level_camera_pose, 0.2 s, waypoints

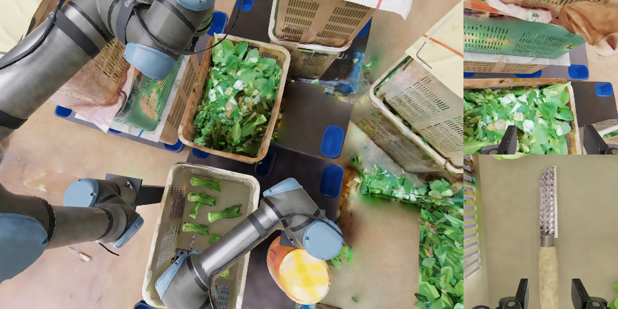R -344 1315 -391, -4 100 1, 98 4 -18, 44. L -132 508 451, -22 84 49, 34 -41 85, 65. Camera 1533, -6 98 18, 100 6 0
R414829152496600501598504482044 L467627363478584549534459585065

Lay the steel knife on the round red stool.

R414833153496600501598504483044 L467627363478584549534459585066
